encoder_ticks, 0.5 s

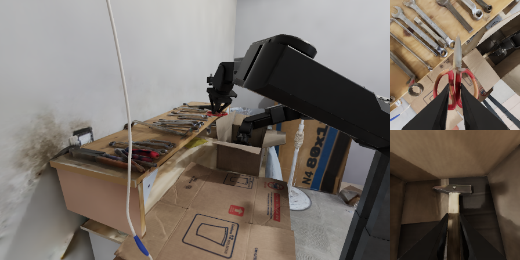R joints -62 53 79 -80 -54 54 28, 435 -219 37, 6 59 -80, 100 -10 1, 22. L joints 116 -27 -100 94 112 24 -67, 499 54 361, 32 -26 -91, -64 -77 -1, 22. Camera 288 771 529, 37 -87 -32, -92 -39 0
1343,2650,2952,1140,1432,2662,2364,22,3372,1739,908,3115,3326,2326,1285,22

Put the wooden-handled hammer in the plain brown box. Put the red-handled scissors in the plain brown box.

1344,2640,2950,1142,1427,2656,2373,42,3373,1744,916,3134,3333,2324,1288,0
